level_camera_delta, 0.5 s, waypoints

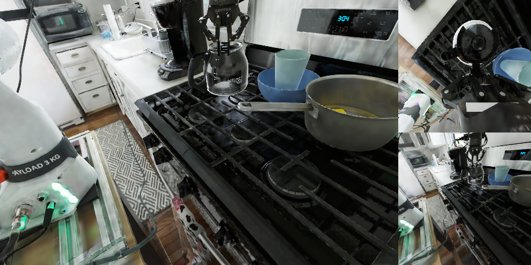R 51 166 586, -3 100 3, 99 4 -14, 23. Camera 356, -8 61 79, 99 13 0

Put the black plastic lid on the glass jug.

R500500500500500500511
